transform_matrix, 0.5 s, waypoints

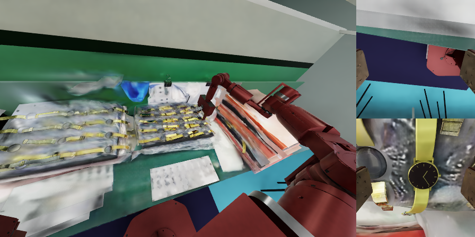R 596 -509 176, 0 0 -100, 99 -15 0, 74. L 364 415 114, -19 -2 -98, 1 -100 2, 74. Base. Head -28 50. Camera 220 -36 683, 57 -41 -72, -44 -88 15
right matrix: 0.148 0.989 0.001 0.596 0.989 -0.148 0.005 -0.509 0.005 0.000 -1.000 0.176; gripper: 0.074
left matrix: 0.982 0.010 -0.188 0.364 0.006 -1.000 -0.020 0.415 -0.188 0.019 -0.982 0.114; gripper: 0.074
base: 0.000 0.000 0.000
head: -0.487 0.872

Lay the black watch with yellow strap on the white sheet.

right matrix: 0.155 0.988 0.008 0.601 0.988 -0.155 0.003 -0.515 0.004 0.008 -1.000 0.169; gripper: 0.052
head: -0.486 0.871
